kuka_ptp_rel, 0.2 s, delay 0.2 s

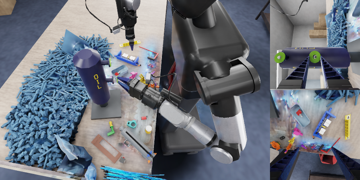R joints -33 -85 21 -126 -90 94 -42, 261 -318 207, 0 0 -100, 0 -100 0, 103. L joints 15 31 -35 -136 -36 8 135, 335 15 265, 78 -62 0, 0 0 -100, 37. Camera 278 469 887, -3 -53 -85, -100 5 0

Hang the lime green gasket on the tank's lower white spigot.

L: PTP_REL {A1 -1.14, A2 0.19, A3 0.15, A4 0.45, A5 0.52, A6 0.47, A7 -0.30}
L: GRIP(0.0)
